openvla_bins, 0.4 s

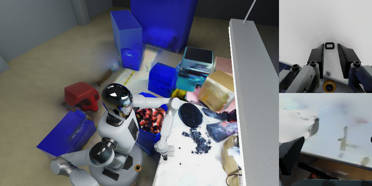R 20 757 893, 82 47 33, -14 72 -67, 98. L 247 604 1270, 25 67 69, -2 72 -69, 23. Camera 1347, 0 -69 -72

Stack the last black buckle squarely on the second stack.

128 128 128 128 128 128 255 128 128 128 127 128 128 19
